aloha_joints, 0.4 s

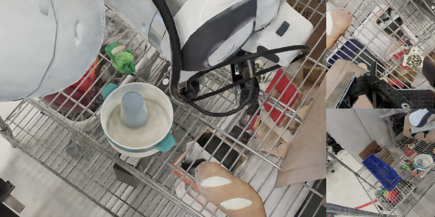R joints 3 43 -11 -92 6 139 35, 714 -88 141, 8 -6 -99, 69 72 1, 74. Camera 323 -244 912, 32 26 -91, 62 -78 0
[0.053, 0.743, -0.190, -1.610, 0.097, 2.418, 0.604, 0.83]

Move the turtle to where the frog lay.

[0.052, 0.439, -0.189, -1.908, 0.101, 2.327, 0.559, 0.83]
